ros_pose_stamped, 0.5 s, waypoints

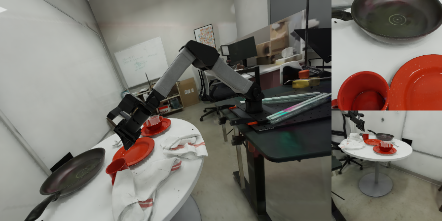R 593 157 137, 85 2 -53, 3 -100 1, 30. Camera 280 567 391, 22 -93 -30, -94 -12 -30
pose: {position: {x: 0.5927, y: 0.1569, z: 0.1373}, orientation: {x: -0.875, y: -0.015, z: -0.483, w: 0.001}}
gripper: {position: 0.0297}

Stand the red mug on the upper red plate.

pose: {position: {x: 0.6567, y: 0.1599, z: 0.1131}, orientation: {x: -0.876, y: -0.017, z: -0.482, w: 0.003}}
gripper: {position: 0.0295}
